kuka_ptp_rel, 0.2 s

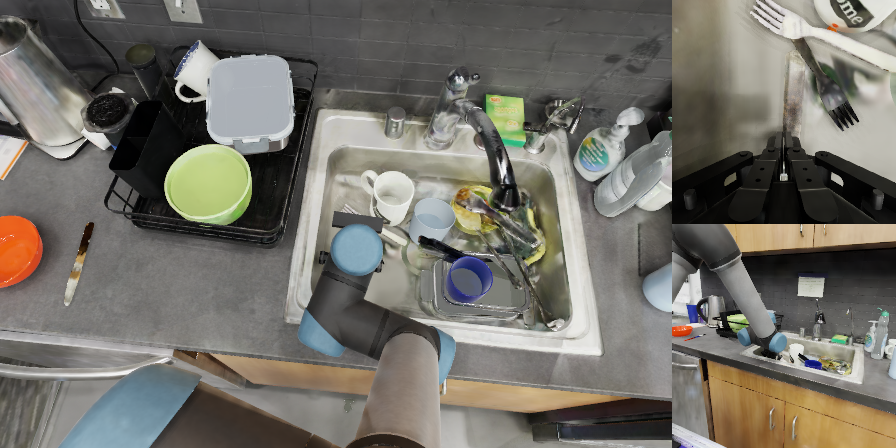R joints -203 -58 115 -162 -83 -14, 615 -84 -97, 28 1 -96, -13 -99 -5, 1. Camera 285 -57 753, 45 0 -89, 0 -100 0

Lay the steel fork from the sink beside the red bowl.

PTP_REL {A1 0.11, A2 0.21, A3 -0.70, A4 0.86, A5 -0.35, A6 0.14}
GRIP(32.1)
